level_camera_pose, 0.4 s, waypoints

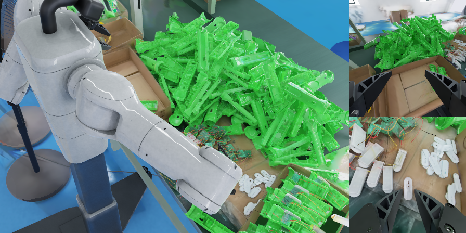R 148 1122 739, 36 89 27, 84 -18 -51, 28. L -261 901 1296, 81 58 13, 14 3 -99, 90. Camera 1141, 0 71 70, 100 0 0
R537780435536589527584482449028 L435725574581558513514503401090

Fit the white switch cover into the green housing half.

R537780435536589527584482449014
